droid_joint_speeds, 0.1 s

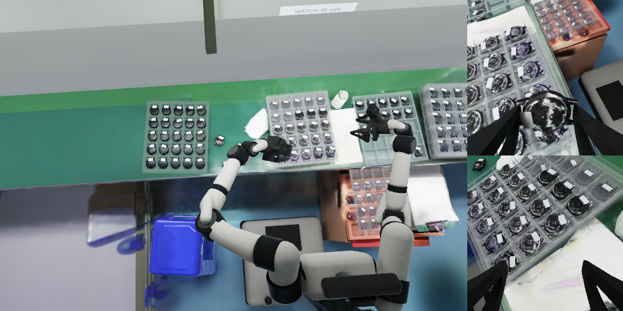R joints -8 22 16 -108 -25 44 -98, 526 -249 161, 28 70 -66, 81 -55 -23, 69. L joints -40 47 -51 -91 17 -14 -65, 436 49 141, -17 -76 -62, -93 33 -15, 50. Camera 147 284 1391, 23 -2 -97, -8 -100 0

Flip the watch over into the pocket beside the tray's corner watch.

[-0.20, 0.44, -0.21, 0.56, 1.18, 0.48, -0.03, 0.22, 0.29, -0.31, 0.16, 0.11, 0.45, -0.02, 0.15, 0.59]
